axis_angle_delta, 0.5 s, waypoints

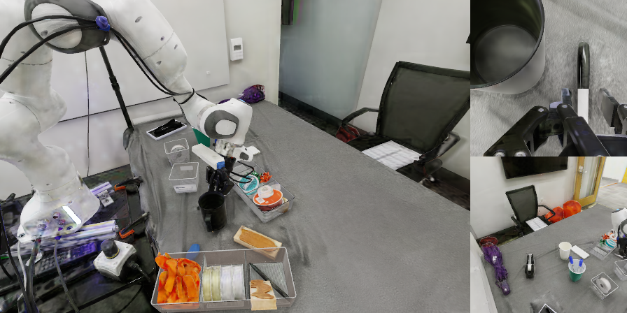R 428 -127 31, -44 -9 -89, -18 98 -1, 32. Camera 260 -731 621, 33 75 -57, 89 -44 -7

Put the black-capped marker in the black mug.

position: 0.5 0.3 -1.1; rotation: 0.52 -0.79 -0.32 1.0; gripper: 3.2
